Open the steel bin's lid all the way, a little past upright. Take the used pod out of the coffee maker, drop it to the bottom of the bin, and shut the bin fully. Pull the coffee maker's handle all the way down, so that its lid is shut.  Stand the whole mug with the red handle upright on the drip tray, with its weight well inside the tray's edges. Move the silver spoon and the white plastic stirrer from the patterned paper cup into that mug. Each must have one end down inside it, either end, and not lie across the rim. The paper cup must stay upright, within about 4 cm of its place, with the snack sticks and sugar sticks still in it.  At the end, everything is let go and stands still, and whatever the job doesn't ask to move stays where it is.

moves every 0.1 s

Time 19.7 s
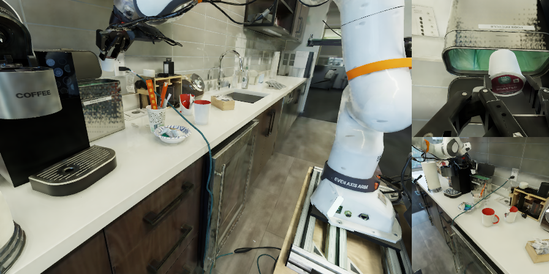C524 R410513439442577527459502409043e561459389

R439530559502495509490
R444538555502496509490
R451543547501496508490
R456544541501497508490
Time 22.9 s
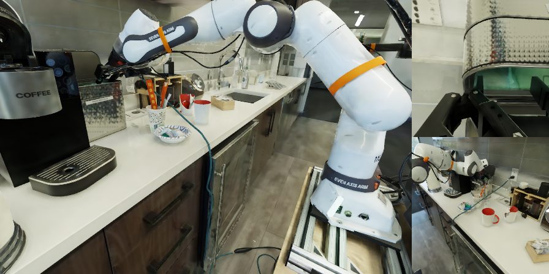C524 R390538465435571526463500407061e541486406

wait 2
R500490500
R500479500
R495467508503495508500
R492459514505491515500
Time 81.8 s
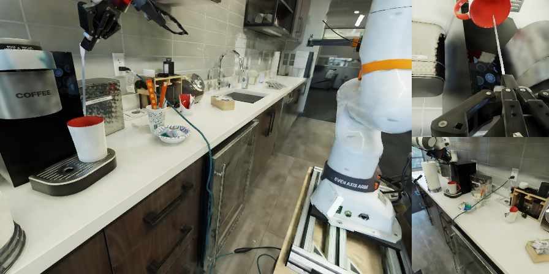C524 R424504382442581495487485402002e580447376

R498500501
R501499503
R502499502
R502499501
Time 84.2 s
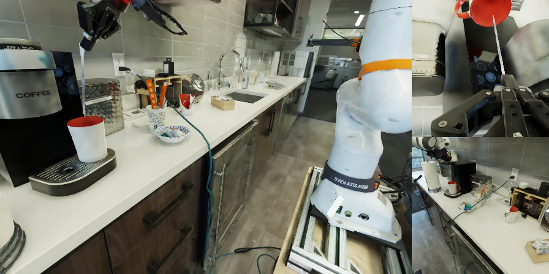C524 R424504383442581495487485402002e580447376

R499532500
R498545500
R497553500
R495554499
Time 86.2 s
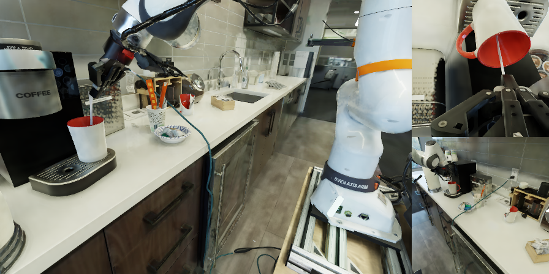C524 R424533383442581495487484402002e573450378

R498498500
R498498500
hold
hold
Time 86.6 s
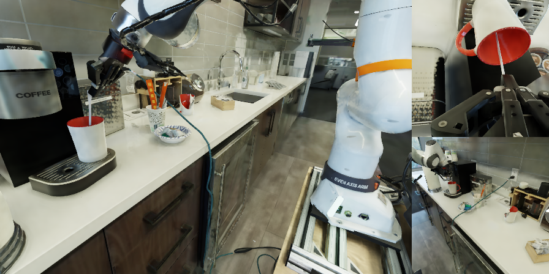C524 R423532383442581495487484402002e573450378

hold
hold
hold
R501500500500500500529
R501500500500500500529
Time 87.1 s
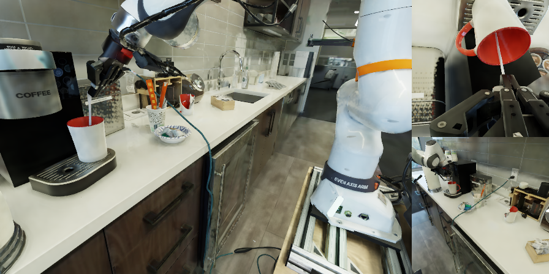C524 R423533383442581495487484402009e572450378

R501500500500500500527
R501500500500500500517
R501500500500500500508
hold
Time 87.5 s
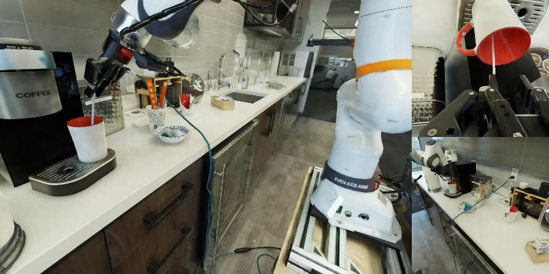C524 R423533383442581495487484402031e572450378

hold
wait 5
R510486501
R518473503
R528473517503506499500
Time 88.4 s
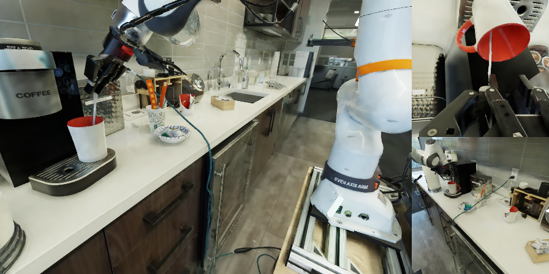C524 R423529384441580495487484402031e574449378

R537479530505511499500
R545493548507519498500
R549506560509524498500
R550514570510529499500
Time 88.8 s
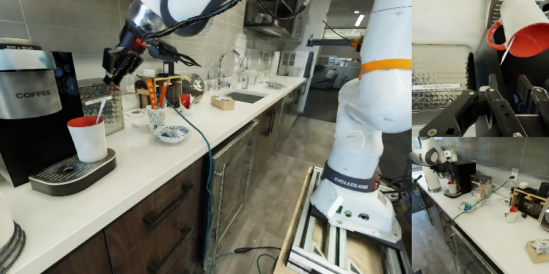C524 R433527397443581511470491405031e582447377

R549516573510531500500
R547517574510530502500
R546517574509529502500
R541518569508524502500
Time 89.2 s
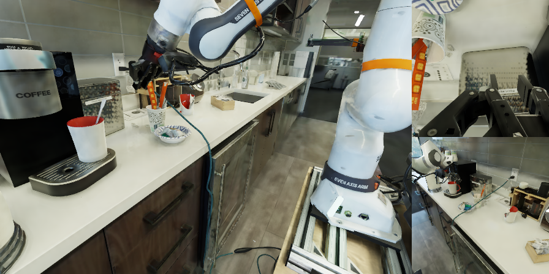C524 R445533420450579535444501417031e586446379

R537519564507520502500
R529520555505513502500
R523522547503509501500
R515522539501504502500
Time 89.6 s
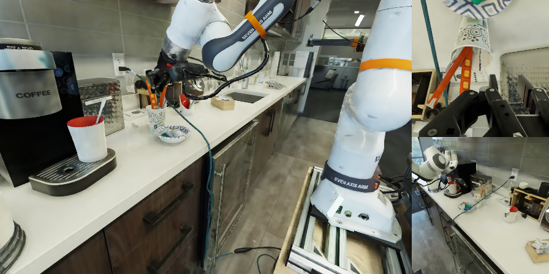C524 R454538438456577546433505426031e586446381

R509523533
R505519524
R503515517
R500509508
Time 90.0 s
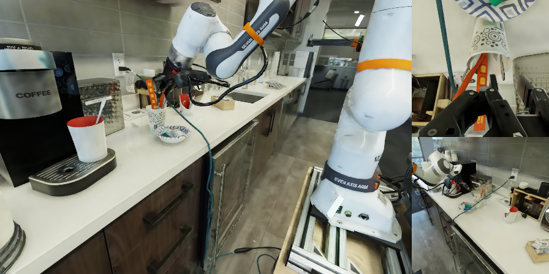C524 R457544446456577546432505427031e584447384

R499504503
R498501501
hold
hold
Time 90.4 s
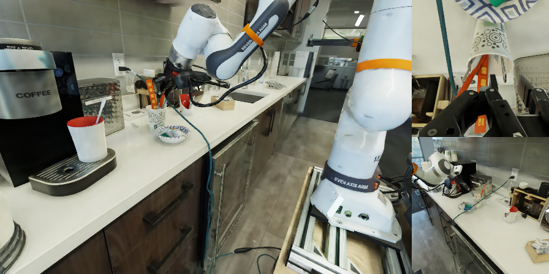C524 R457544446456577546432505427031e584447384

hold
hold
hold
hold
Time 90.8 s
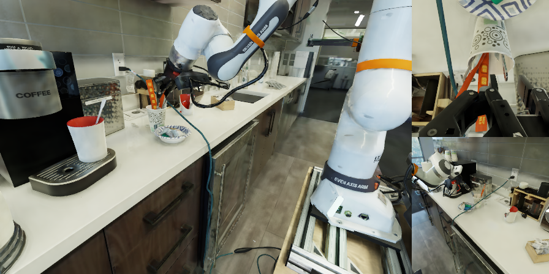C524 R457544447454576546432504427031e583447385

R499501498
R499500498
R500499498
hold
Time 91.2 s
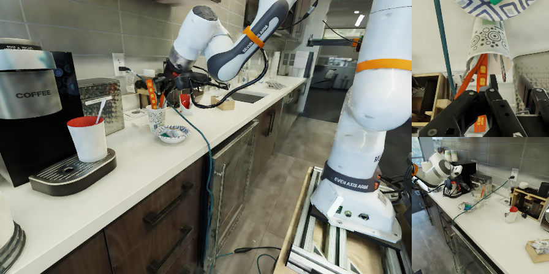C524 R456545446454576546432504426031e583447385

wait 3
R497506503
R493512506499500500500
R490518509
R486520511
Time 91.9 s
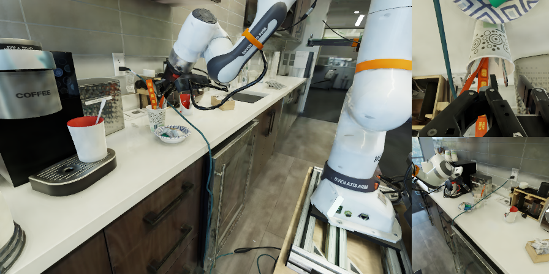C524 R456547447455576546432504427031e582448386

R485519512
R484517511
R486512509
R488508507
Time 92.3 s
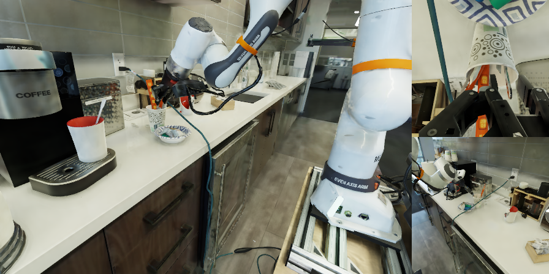C524 R454552449455577545432503427031e577450389

R490504505
R492501504
R494500503
R495500503
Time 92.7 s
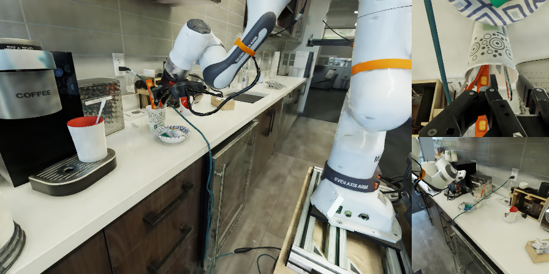C524 R453553450455577545432503427031e576450389

R496500502
R496500502
R496501502
R497501502
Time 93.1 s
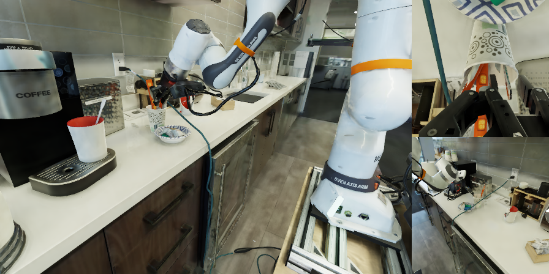C524 R452553450454576545432503426031e575451390

R498501501
hold
hold
hold
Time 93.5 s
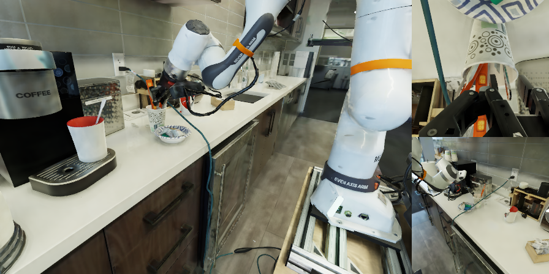C524 R451553450454576545432503426031e575451390

hold
R501499500500500501470
R501499500500500501470
R501499500500500500473
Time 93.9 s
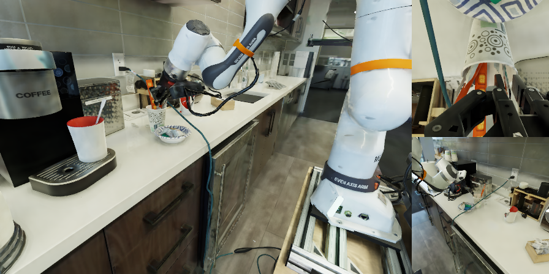C524 R451553450454576545432503426013e575451390

R502500501500500500483
R502500500500500500493
hold
hold
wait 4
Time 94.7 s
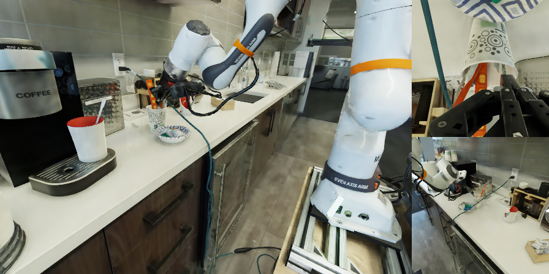C524 R451553451453576545432503426003e575451390

hold
hold
hold
hold
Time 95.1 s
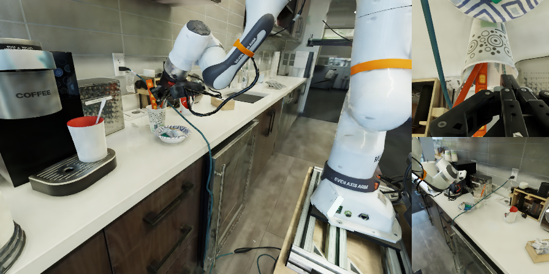C524 R451553451453576545432503426003e575451390

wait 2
R502495499
R502490498
R503485498
R503480497
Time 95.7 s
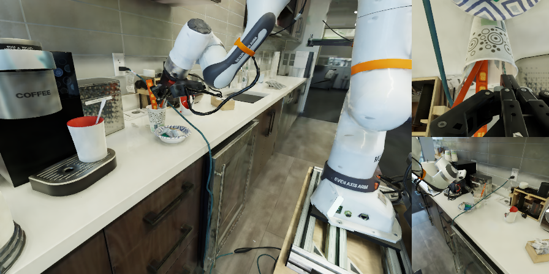C524 R451551451453576545432502426003e576450390

R504476496
R505474495
R506472494
R508471493
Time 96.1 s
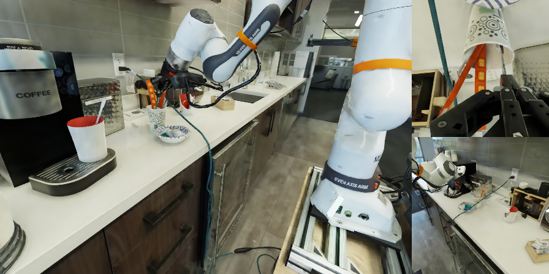C524 R452544450451575545433500426003e580449387

R509470493500501497498
R509470493500501496498
R509470493500500496498
R509470493500500496498
